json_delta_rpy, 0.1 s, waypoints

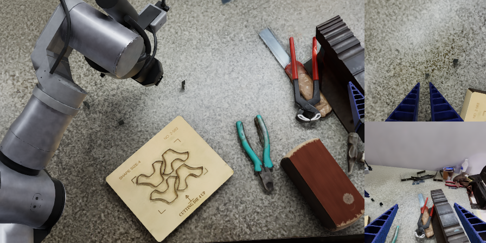R 441 -315 257, 92 28 -28, 28 -96 -3, 103. L 555 73 58, 27 -20 -94, -58 -81 0, 19. Camera 200 6 819, 30 -1 -95, -3 -100 0

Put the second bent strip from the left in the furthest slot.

{"left": {"position": {"x": -2.3, "y": -0.2, "z": -27.0}, "rotation": {"roll": 0.2, "pitch": -0.5, "yaw": 0.1}, "grip": 0.18}}
